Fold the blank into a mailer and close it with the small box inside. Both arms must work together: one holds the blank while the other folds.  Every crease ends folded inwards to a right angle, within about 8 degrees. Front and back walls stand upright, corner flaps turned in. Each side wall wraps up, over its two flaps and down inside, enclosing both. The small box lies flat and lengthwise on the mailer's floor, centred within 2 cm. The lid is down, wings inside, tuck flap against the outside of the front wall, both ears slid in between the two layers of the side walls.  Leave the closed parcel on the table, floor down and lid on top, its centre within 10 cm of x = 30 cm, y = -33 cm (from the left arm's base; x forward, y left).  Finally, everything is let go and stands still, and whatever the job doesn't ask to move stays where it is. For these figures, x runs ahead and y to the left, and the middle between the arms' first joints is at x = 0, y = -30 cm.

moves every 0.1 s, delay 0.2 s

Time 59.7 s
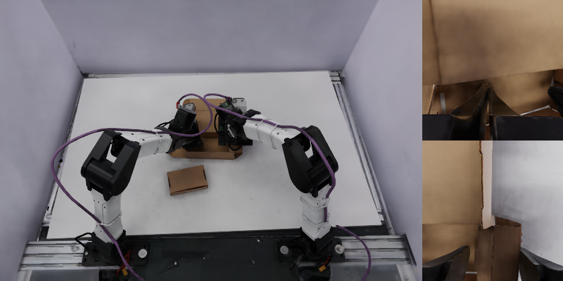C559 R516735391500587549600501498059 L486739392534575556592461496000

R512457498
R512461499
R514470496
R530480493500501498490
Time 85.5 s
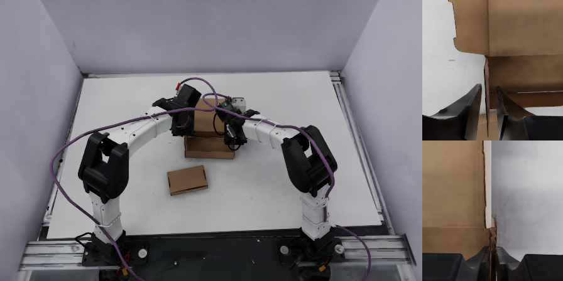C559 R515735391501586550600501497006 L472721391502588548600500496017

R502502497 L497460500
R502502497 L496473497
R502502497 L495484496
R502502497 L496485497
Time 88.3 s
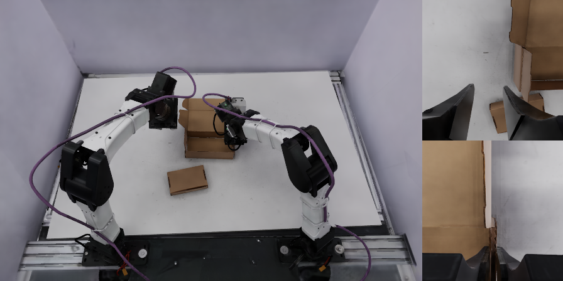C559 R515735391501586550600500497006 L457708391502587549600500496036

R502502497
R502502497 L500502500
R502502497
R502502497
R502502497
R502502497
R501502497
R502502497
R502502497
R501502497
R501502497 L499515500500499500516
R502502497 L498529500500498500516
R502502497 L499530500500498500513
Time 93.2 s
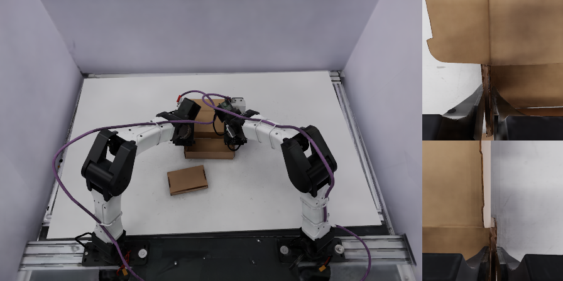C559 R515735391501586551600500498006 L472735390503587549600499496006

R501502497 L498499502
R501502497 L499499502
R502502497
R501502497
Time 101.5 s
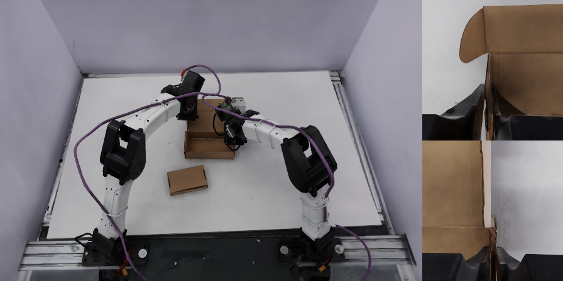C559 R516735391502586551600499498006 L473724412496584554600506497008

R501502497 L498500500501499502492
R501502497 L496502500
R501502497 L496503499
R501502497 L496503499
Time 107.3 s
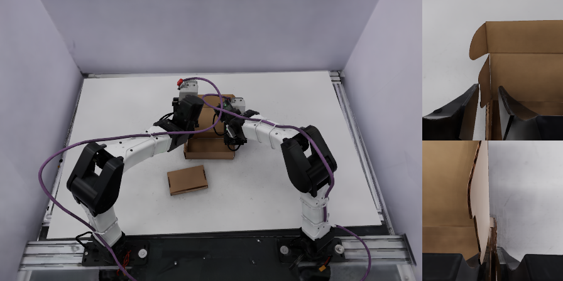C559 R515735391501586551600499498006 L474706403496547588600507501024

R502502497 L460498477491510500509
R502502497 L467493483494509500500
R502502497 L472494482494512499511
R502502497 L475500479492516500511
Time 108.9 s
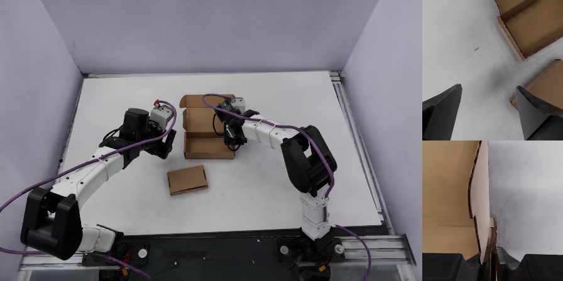C559 R515735391501586551600499498006 L455713376539569561583503444069

R502502497 L512514461495532505505
R501502497 L512514459495532504508
R501502497 L513514458495532504505
R502502497 L512509466496525503500
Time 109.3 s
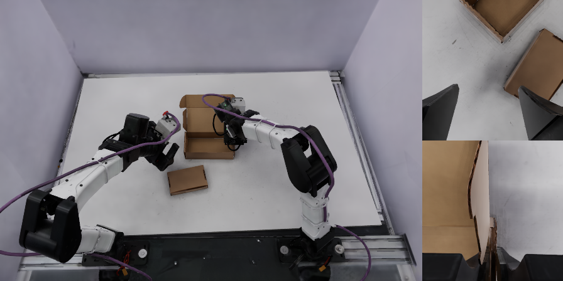C559 R515735391501586551600499498006 L457717368549574547566504425077

R502502497 L512508468496524502500
R501502497 L511507470497522502500
R502502497 L510508470496522501500
R502502497 L508507474496517501500
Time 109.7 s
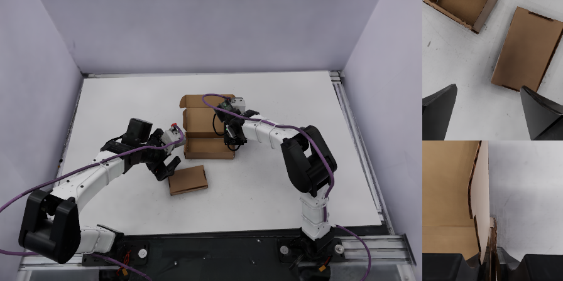C559 R515735391501586551600499498006 L459720361554577534549504413081

R502502497 L507505477496516500508
R501502497 L507505478496514500508
R501502497 L507506478496514500506
R501502497 L507507477496514501500
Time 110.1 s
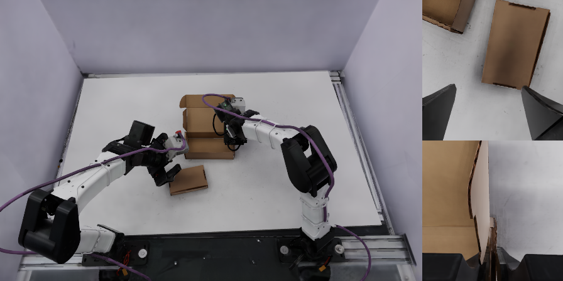C559 R515735391501586551600499498006 L460721357556579526538504408086

R501502497 L506507477495514501500
R502502497 L506507477495513501500
R501502497 L506506479495512500500
R502502497 L505506482495510500500
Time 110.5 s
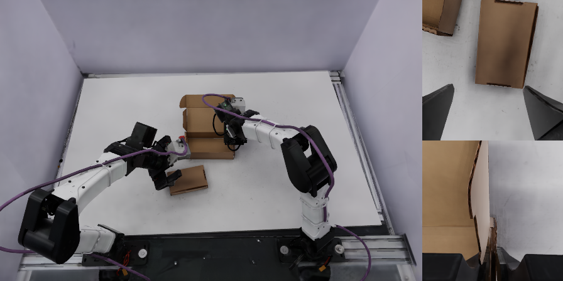C559 R515735391501586551600499498006 L461722354557580521530504405089

R501502497 L504505484495508499500
R501502497 L503505486495507499500
R501502497 L504505486495506499500
R501502497 L503505486495505499500
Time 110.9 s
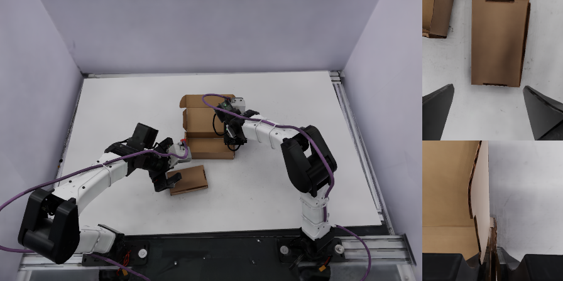C559 R515735391501586551600499498006 L462723353557580518526504403089

R502502497 L503504488495504499500
R501502497 L502503491497503500500
R501502497 L501501496
R501502497
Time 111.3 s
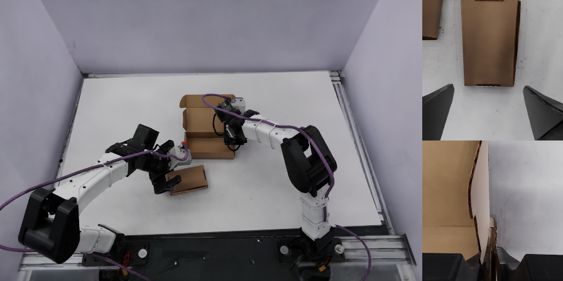C559 R515735391501586551600499498006 L462724350558580514522500402089

R501502497
R501502497
R501502497
R501502497
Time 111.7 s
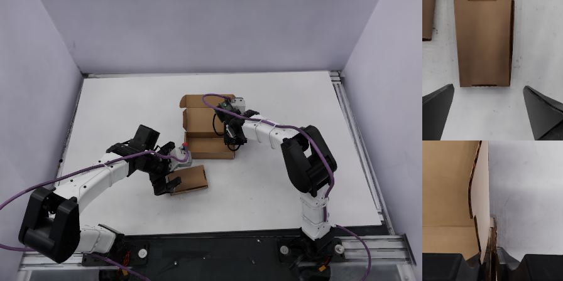C559 R516735391502586551600499498006 L463724349558580512521499402089

R501502497
R501502497
R501502497
R501502497
R501502497
R501502497
R501502497
R501502497 L499502505492500498500
R501502497 L498504509484499496500
R501502497 L498505511479500495500
R501502497 L498503510479500494500
R501502497 L501503501485502494500
R501502497 L503505495490503494500
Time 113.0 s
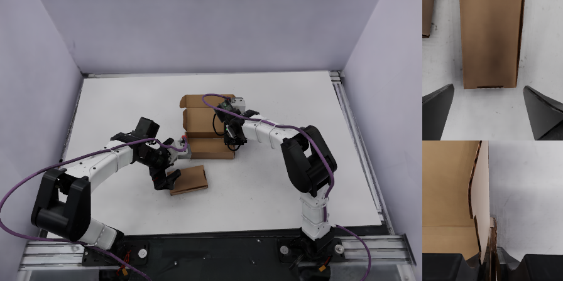C559 R516735391502586551600499498006 L461727353559581502523485404089

R501502497 L503509492495502495500
R501502497 L503511494497502496500
R501502497 L502513495498501497500
R501502497 L502511493500501498500
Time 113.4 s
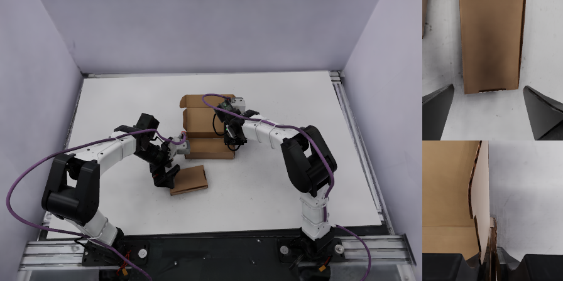C559 R516735391502586551600499498006 L462730354561579493521475405089

R501502497 L502507492
R501502497 L502503493
R501502497 L502498497
R501502497 L503495499502500498500
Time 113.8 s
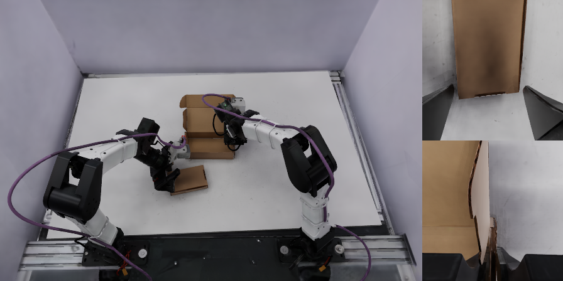C559 R516735391502586551600499498006 L461734352561579492521474406089

R501502497 L503498498508500499500
R501502497 L503500496515500501500
R501502497 L503501496516500502500
R501502497 L502500502520500503500
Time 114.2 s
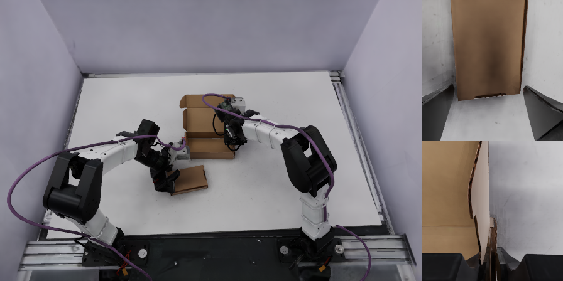C559 R516735391502586551600499498006 L462735351562578493521476405089

R501502497 L501501509521498504500
R501502497 L499502508517498503500
R501502497 L499499509512497502500
R501502497 L499496512508497501500
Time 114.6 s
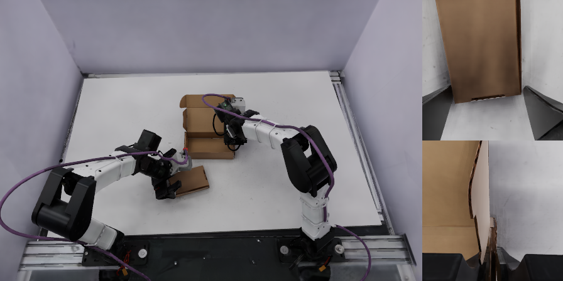C559 R516735391502586551600499498006 L462736348560580504518491402089

R501502497 L499497509505497501500
R501502497 L498498505504498501500
R501502497 L498498504503498501500
R501502497 L499498503503499501500
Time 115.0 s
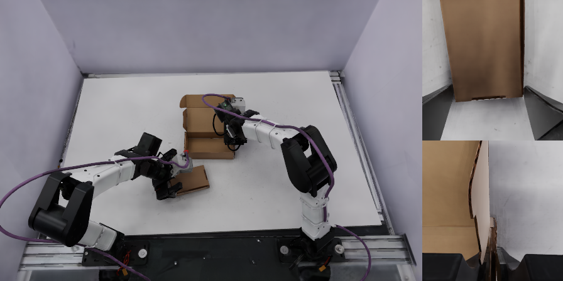C559 R516735391502586551600499498006 L463736349559580509519497402089

R501502497 L499498502
R501502497
R501502497
R501502497
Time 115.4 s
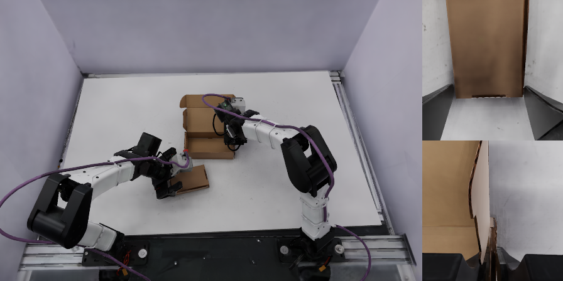C559 R516735391502586551600499498006 L462736350558580512521500402089

R501502497
R501502497 L501500499499500500488
R501502497 L501500499499500500487
R501502497 L500500499499500500491
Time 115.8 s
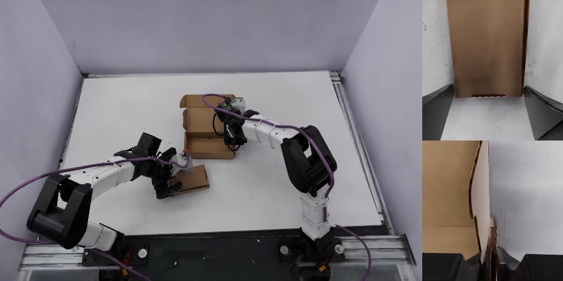C559 R516735391502586551600499498006 L462736350558580512521500402087

R501502497 L500501499499500500494
R501502497 L500500499499500500494
R501502497 L500501499499500500494
R501502497 L500500499499500500504
R501502497
R501502497
R501502497
R501502497
R501502497
R501502497
R501502497
R501502497
R501502497
R501502497 L500485499
R501502497 L500470500
R501502497 L501461501
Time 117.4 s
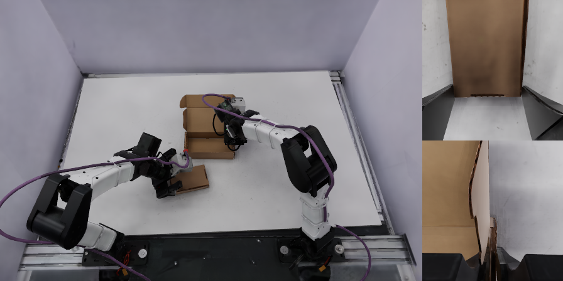C559 R516735391502586551600499498006 L462736350558580512521499402083

R501502497 L502453503502503501500
R501502497 L502452501501505505500
R501502497 L501459499500506507500
R501502497 L499464498499510513500
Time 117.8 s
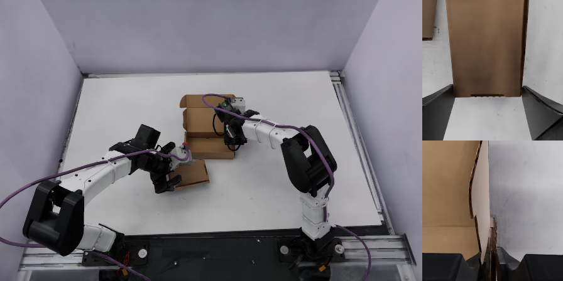C559 R516735391502586551600499498006 L463725351558581511521499402083

R501502497 L495471498498512519500
R501501497 L494475500497515523500
R501499496 L493478500497516525500
R502499491 L489489498498512520500
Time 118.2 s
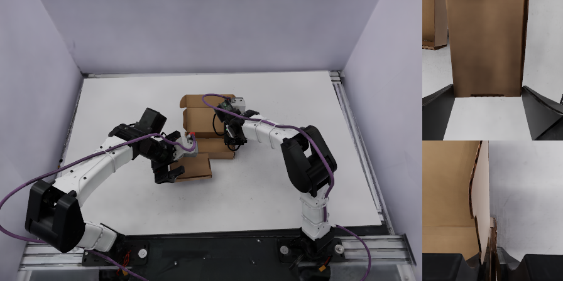C559 R516735391502586551600499498006 L466711353551586506512500401083

R504499486 L487496496499508514500
R507499474 L486502495499504509500
R510499462 L490502499500502506500
R508499465497501501495 L494501503502502503500
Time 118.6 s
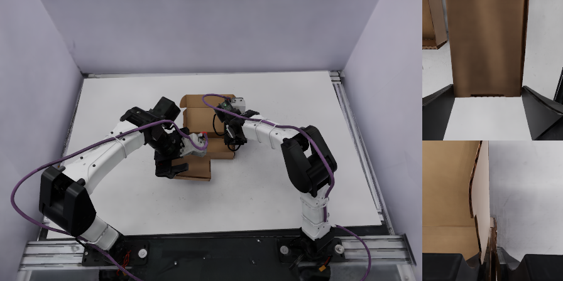C559 R516735391502586551600499498006 L466707352538593498501498400083

R505499465496500502495 L497500505503502502500
R501499468497499502495 L498500505503501501500
R502498465497499502495 L499500504
R500498470496498502495 L500500503
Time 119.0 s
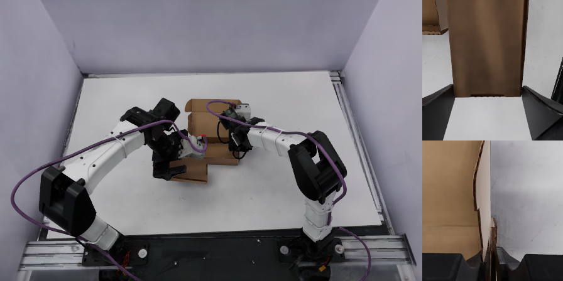C559 R520735385504585552600498496006 L464707352534594498500498400083

R498498473496498503495 L501500503
R498498476496498503495 L501500502
R498498475496498503495 L502500502
R497498475496498503495 L501500502
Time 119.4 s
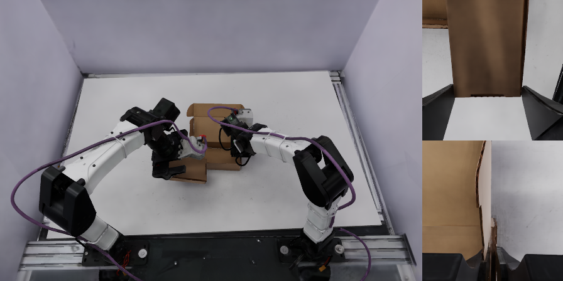C559 R522735379504585552600498495006 L463707352533594498499498400083

R497498476496498503495 L501500501
R497498476496498503495
R497498476496498503495
R496498479496498503495
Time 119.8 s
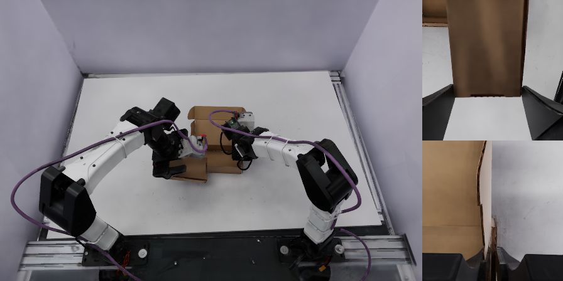C559 R522735376505585552600497495006 L464707353534594499499499400083

R496498482496498503495
R495498484495498503495
R495498485495498503495
R495497485495498503495
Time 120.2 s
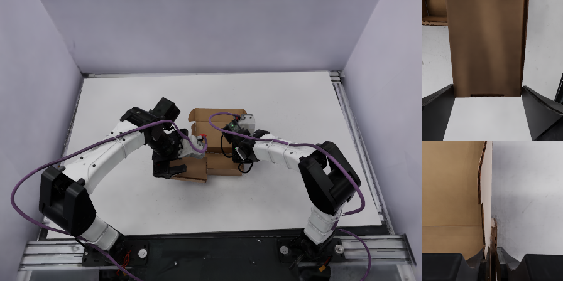C559 R523735374505585553600497495006 L464707353534594499499500400083

R495498485495498503495
R495498486496498503495
R495498489497498503495
R495497495498499503495
R496497500
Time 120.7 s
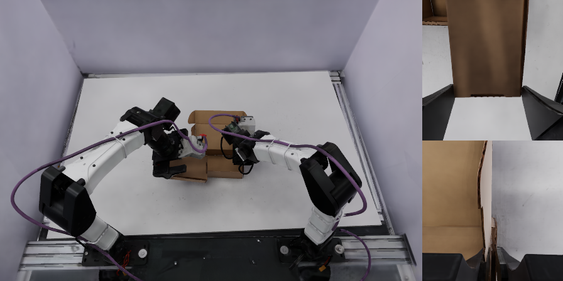C559 R523735371505587550600497496006 L464707353534594499499500400083

R496497503
R496497504
R496497504
R496497504
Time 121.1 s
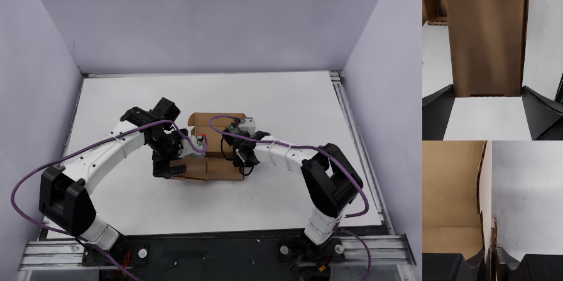C559 R523735369504588548600497497006 L464707353534594499499500400083

R496497504
R496497504
R496497504
R497497504
R497497504
R497497504
R497497504
R498498503
R498498503
R498498504
R498498503
R499498503
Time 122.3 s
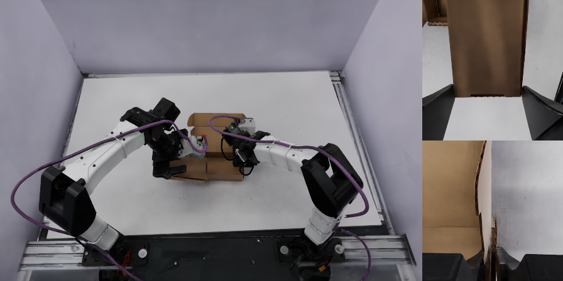C559 R523735369503588548600498497006 L464707353534594499499499400083

R499498504
R499498504
R499498503502500500514
R500498502502500500507
R501498502502500500517
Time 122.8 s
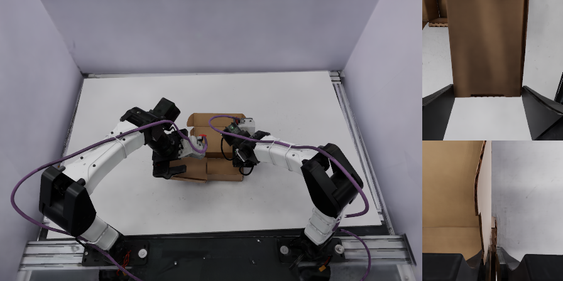C559 R522735369502588547600499497006 L464707353534594499499499400083

R502498502503501500509
R502498502503501499508
R502498502503501499500
R503482502503501499500
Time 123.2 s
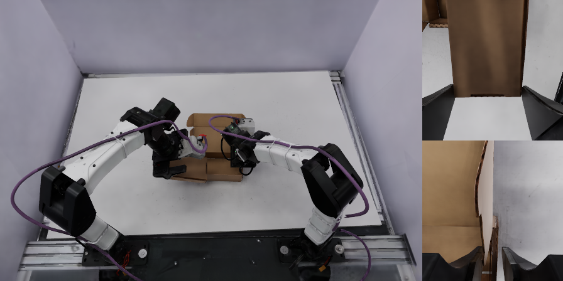C559 R522735369501589546600500498023 L464707353534594499499499400083

R503467501503501499500
R503452500503501499500
R501442500503501500500
R503458497
R506479494500501497500
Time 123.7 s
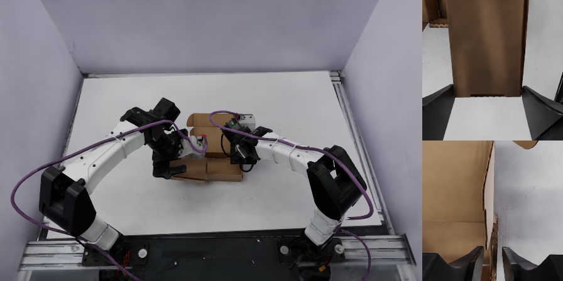C559 R521727369500588547600501498023 L464707353534594499499499400083

R522492490499501495489
R536493491501501496489
R544488493503501497491
R541490494503500497500
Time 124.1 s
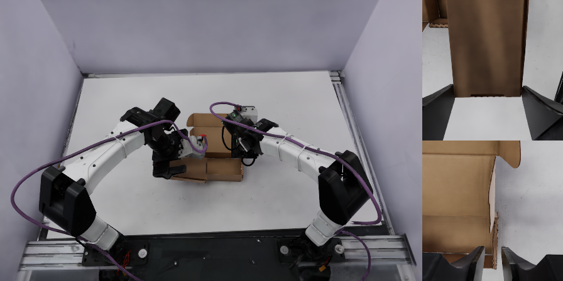C559 R522718369499587549600502498017 L464707353534594499499499400083

R534493496502499497487
R528500495500497496487
R527505494499498495494
R526503495499498496500
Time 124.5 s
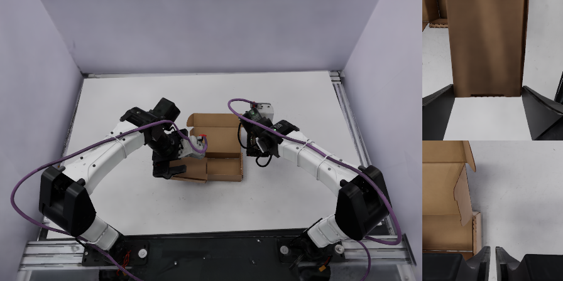C559 R532713368499585553600503496003 L464707353534594499499499400083

R521501495500498496500
R518502495500498497500
R517503494499498496500
R516504494499499497500
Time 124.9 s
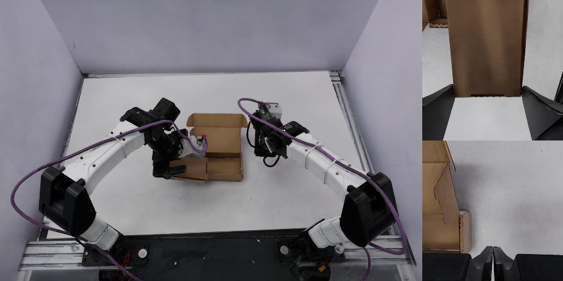C559 R537712368500585553600503496000 L464707353534594499499499400083

R517504495499499497500
R517505495499499497500
R514505495499499497500
R510506495499499496500
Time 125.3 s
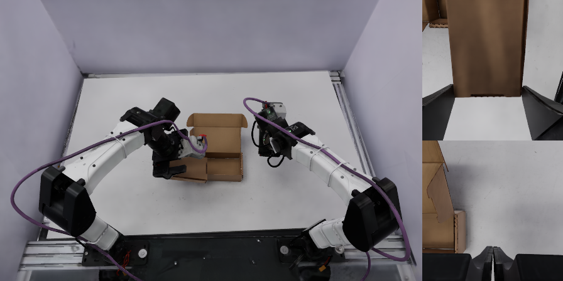C559 R540711368499584554600503497000 L464707353534594499499499400083

R507507495498499497500
R507508496498499497500
R507508496498499497500
R507508496498499496500
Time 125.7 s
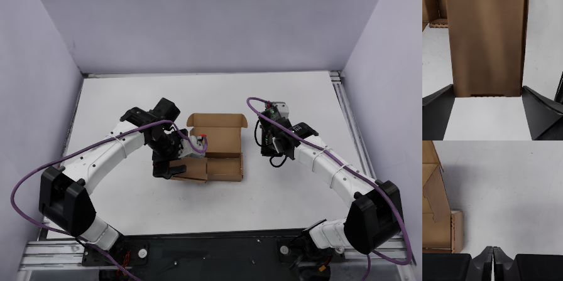C559 R542710368499584554600503497000 L464707353534594499499499400083

R506506496499500497500
R504503498
R503501500
R503499501
